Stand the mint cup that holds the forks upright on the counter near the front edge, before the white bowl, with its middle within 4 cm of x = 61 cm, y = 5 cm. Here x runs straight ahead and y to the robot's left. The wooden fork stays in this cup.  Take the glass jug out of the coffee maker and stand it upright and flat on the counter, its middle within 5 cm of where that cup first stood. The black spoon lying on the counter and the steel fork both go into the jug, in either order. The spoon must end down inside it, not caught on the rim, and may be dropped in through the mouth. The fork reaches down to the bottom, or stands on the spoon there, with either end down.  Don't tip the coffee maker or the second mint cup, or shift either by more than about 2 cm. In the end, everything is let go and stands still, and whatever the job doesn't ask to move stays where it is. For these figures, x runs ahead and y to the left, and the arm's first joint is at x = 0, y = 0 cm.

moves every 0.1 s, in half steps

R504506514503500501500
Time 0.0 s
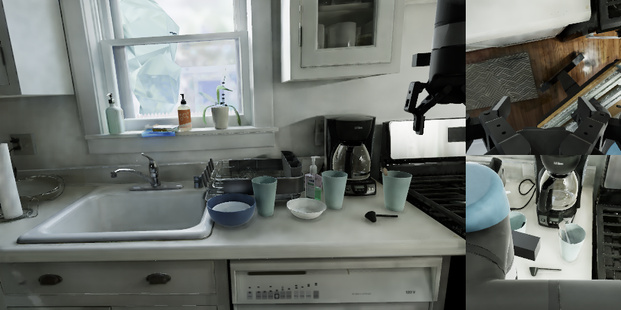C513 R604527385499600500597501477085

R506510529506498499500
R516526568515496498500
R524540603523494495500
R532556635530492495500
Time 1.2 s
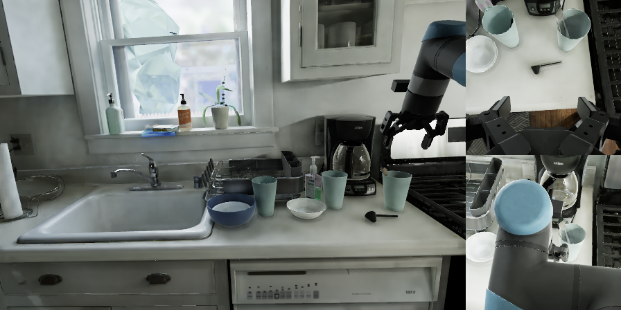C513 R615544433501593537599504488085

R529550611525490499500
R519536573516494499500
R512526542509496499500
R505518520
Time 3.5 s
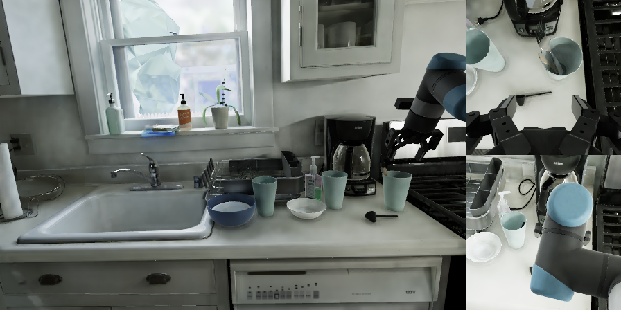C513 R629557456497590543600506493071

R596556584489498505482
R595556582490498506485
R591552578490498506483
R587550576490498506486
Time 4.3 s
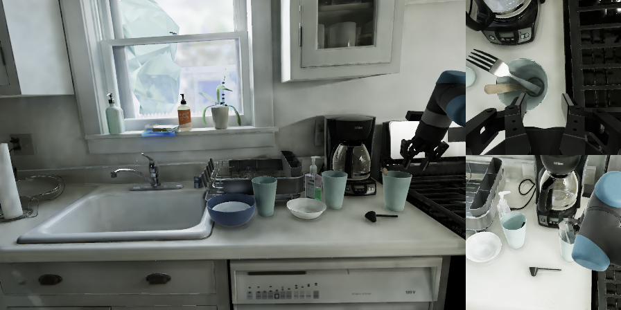C513 R648568472493593535599510494045

R513506513
R507502507
R503502505
R502500503
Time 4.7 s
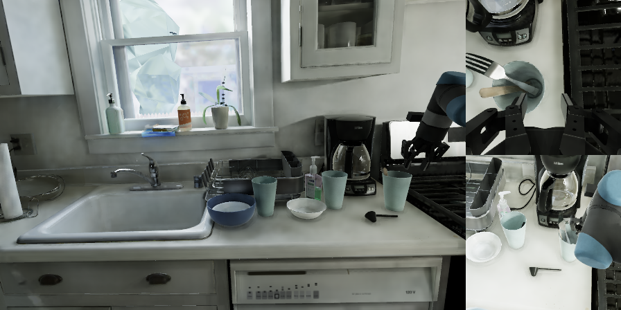C513 R650569473492594534599511493044

R502500503
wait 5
R499508503
R499516506
R497538514500500500493
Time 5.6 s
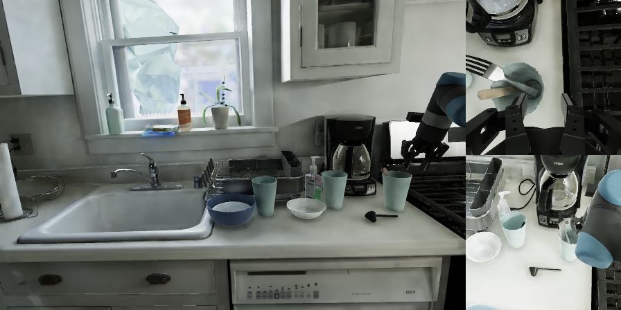C513 R650570474492594535599511493044

R495556522502500499493
R492566526500500500492
R492572526
R491558520
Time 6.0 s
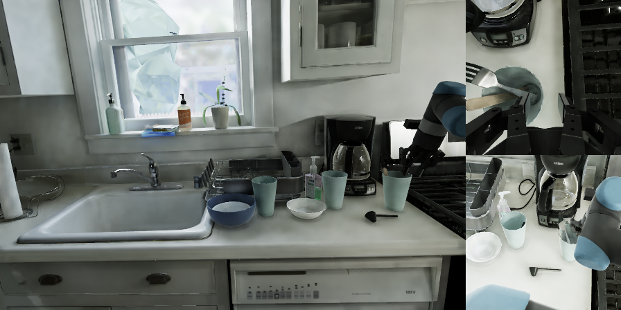C513 R650576477492593535599511493037

R494544513
R494528506
R495516503
R496510500499500498489
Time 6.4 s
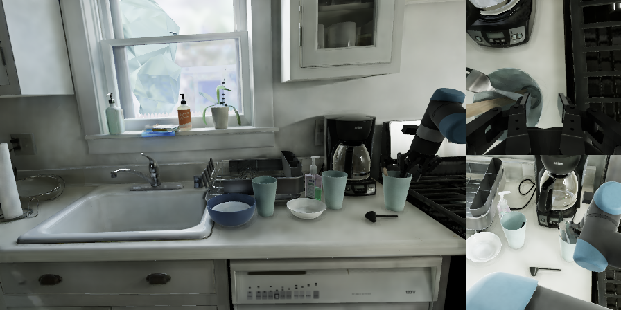C513 R650581478492593535599511493036

R496506500499500498489
R496506500499500498464
R496504500500500500464
R497502499500500500471
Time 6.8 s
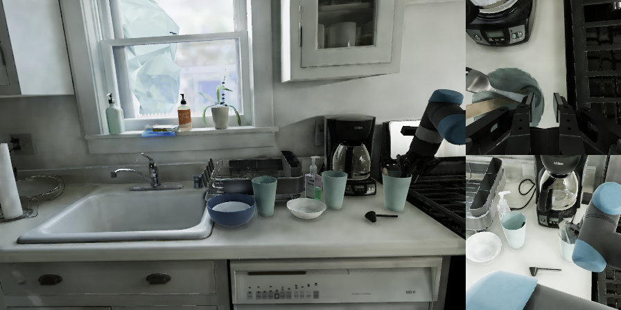C513 R649581478493594534599510493025

R498500501500500500475
R500500500500500500485
R499500498500500500495
R502500499500500500495
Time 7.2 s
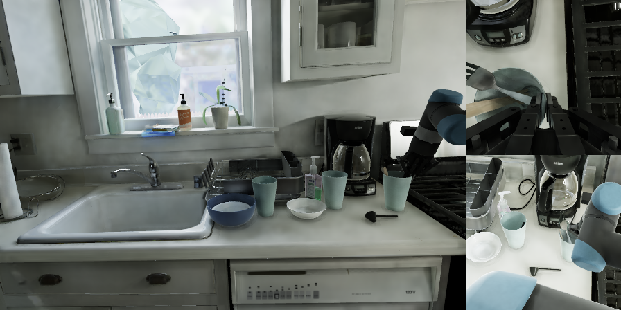C513 R649581479493594535599510493005

R502500499500500500495
R502490499
R502478499
R492454495
R484428493500498500495
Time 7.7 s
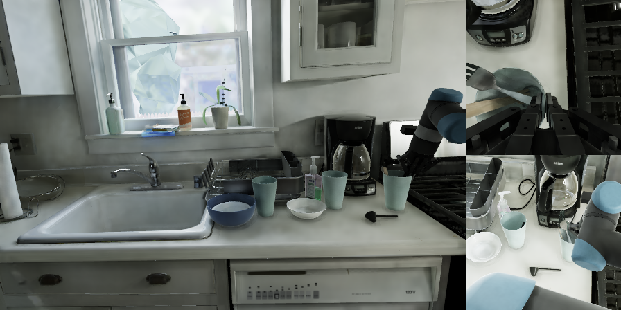C513 R649580478493594534599510493005

R462416484502496499495
R440410476502492499495
R407422463503490501495
R381436451503486501495
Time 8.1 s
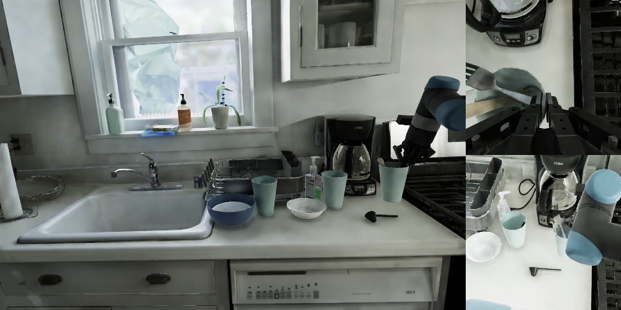C513 R644572476492594534599510495005

R351456437503484501495
R330472426500480500495
R316484419500480500495
R308492414500478500495
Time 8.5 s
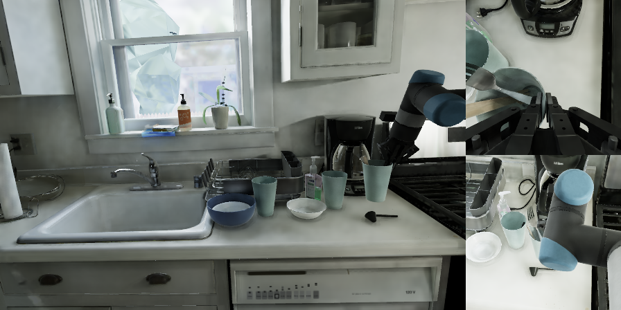C513 R623567468489594533599510503005

R304498412500478500495
R303500410500478500495
R303502410502478499495
R303504410503478501495
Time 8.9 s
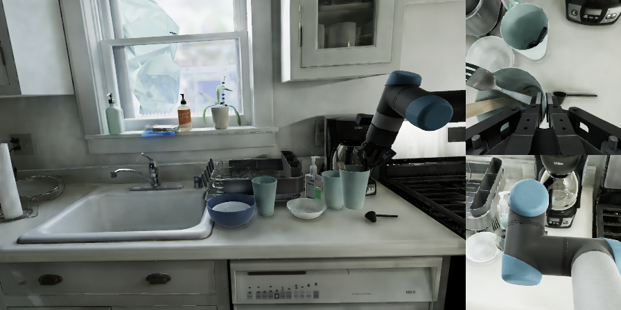C513 R602568459487594532599510511005

R316510416503480501495
R328518423501482502495
R356528434500484500495
R378540444500486500495
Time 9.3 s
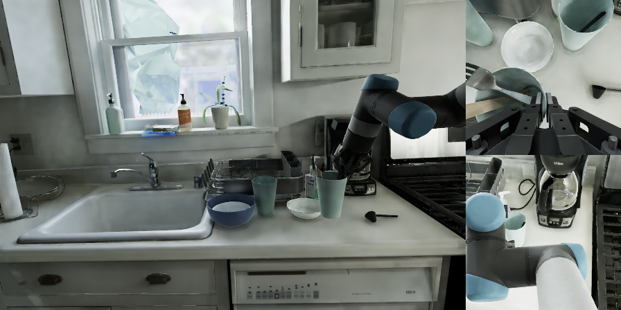C513 R578570448484594531597510520005

R412554460500490500495
R440564471500494500495
R463560483
R479554489
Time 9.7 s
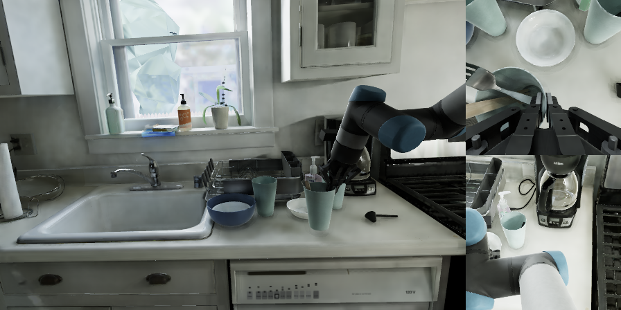C513 R570577444483594531597510524005

R490540495
R495530496
R499518498
R499510498
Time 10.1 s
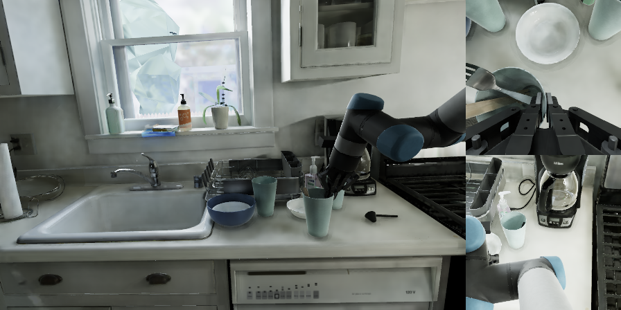C513 R569581444483594531597510524005

R499506498
hold
hold
hold
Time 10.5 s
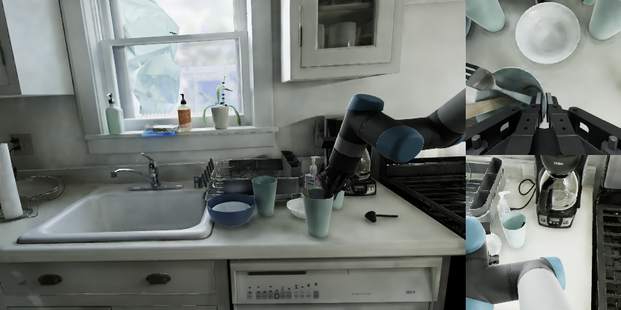C513 R568581444483594531597510524005

hold
R500500500500500500531
R502500499500500500531
R500500500500498500531
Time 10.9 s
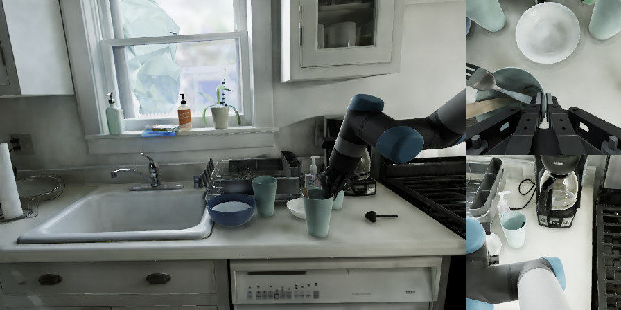C513 R568581444483593531597510524009

R500500500500498500531
R502486499500500500524
R501474497500500500509
R505442497500498500500
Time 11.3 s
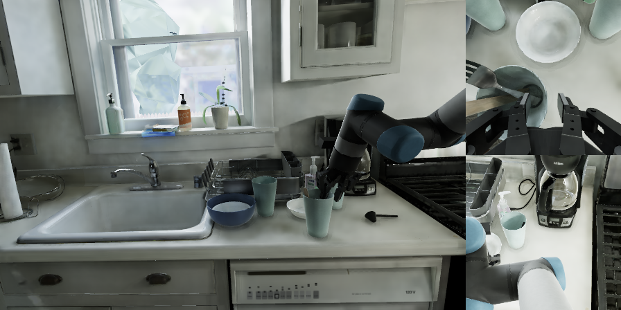C513 R569581443483594530597510524036

R509412499503496501500
R536406508508482502500
R560408517513470502500
R603438533521448504500
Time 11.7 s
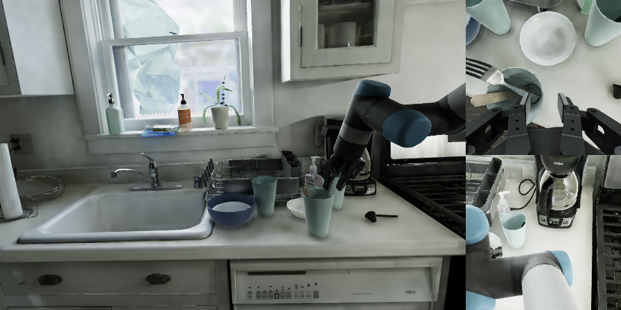C513 R572571444480593531595510530036

R637466547528430507500
R666492555532416511500
R684510562534406514500
R695520565536402520500
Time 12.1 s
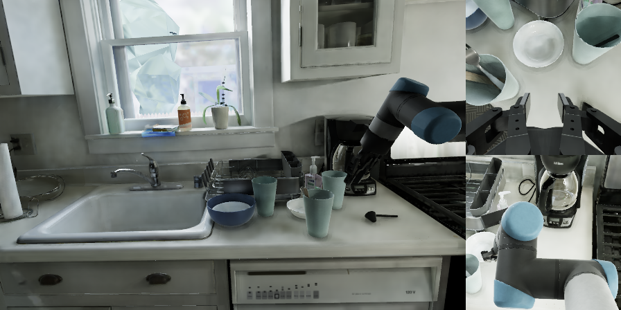C513 R590570450466589532579508560036

R700524565535400523500
R692536560533400527500
R684544558531400530500
R661562551528402534500
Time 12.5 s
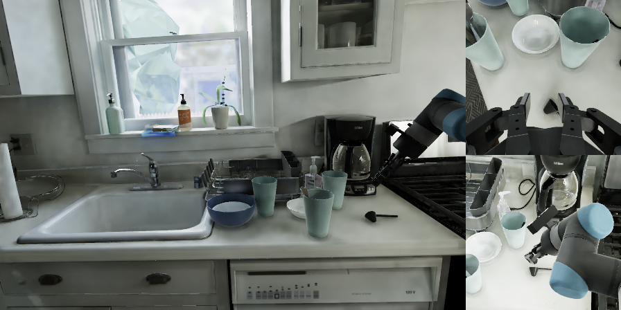C513 R611575456447581524549506587036

R643578545525402536500
R611598535521406538496
R583612524517410539500
R554604516513426532494
